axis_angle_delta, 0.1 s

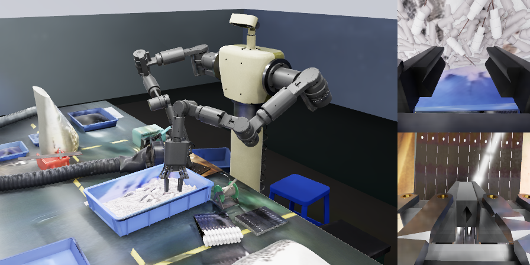R 253 -146 32, -13 36 -92, 94 35 1, 0. L 501 123 83, 20 14 -97, -96 23 -16, 45. Camera 1243 1419 878, -52 -78 -34, -83 56 0

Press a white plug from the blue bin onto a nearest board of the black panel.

right position: 0.0 0.0 0.0; rotation: -0.21 -0.35 -0.91 0.1
left position: 1.5 0.4 -0.1; rotation: 0.33 0.09 -0.94 21.3; gripper: 4.7
